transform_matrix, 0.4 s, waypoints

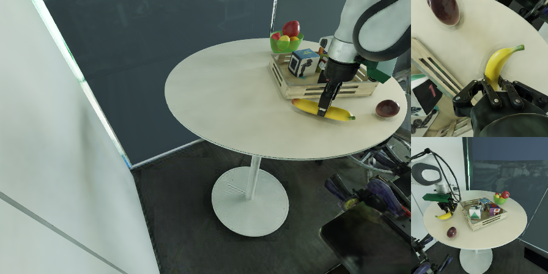R 447 31 23, 0 0 -100, -42 91 0, 35. Camera 138 565 427, 67 -26 -70, -43 -90 -7
matrix: -0.906 -0.424 0.003 0.447 -0.424 0.906 -0.003 0.031 -0.002 -0.004 -1.000 0.023; gripper: 0.035

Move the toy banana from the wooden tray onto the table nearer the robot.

matrix: -0.906 -0.423 0.003 0.450 -0.423 0.906 -0.003 0.029 -0.001 -0.003 -1.000 0.022; gripper: 0.000
